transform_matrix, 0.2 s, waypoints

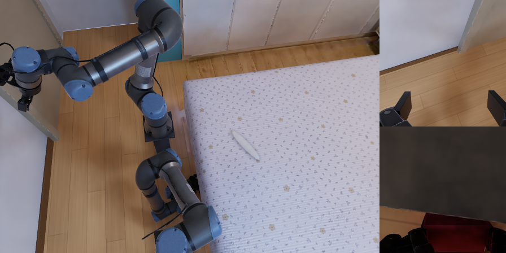R 271 94 -503, 94 19 -29, 19 -98 0, 58. L -480 314 365, -44 17 -88, 33 94 2, 88. Camera 58 -365 1228, 8 46 -88, 99 -17 0
right matrix: 0.284 0.195 0.939 0.271 0.059 -0.981 0.185 0.094 0.957 0.003 -0.290 -0.503; gripper: 0.058
left matrix: -0.835 0.327 -0.442 -0.480 0.279 0.945 0.172 0.314 0.474 0.021 -0.880 0.365; gripper: 0.088

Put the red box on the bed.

right matrix: 0.285 0.194 0.939 0.268 0.058 -0.981 0.186 0.093 0.957 0.001 -0.290 -0.502; gripper: 0.018
left matrix: -0.836 0.326 -0.442 -0.480 0.277 0.945 0.172 0.314 0.474 0.021 -0.881 0.366
